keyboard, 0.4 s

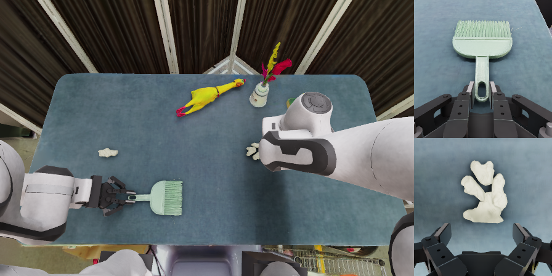R 259 774 273, 0 100 0, 6 0 100, 85. L -264 812 101, 72 69 2, 2 0 -100, 20. Camera 835, 1 93 38, 100 -1 0

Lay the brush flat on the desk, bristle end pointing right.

R> a4 f29 w1 e8 L> a2 r3 z26
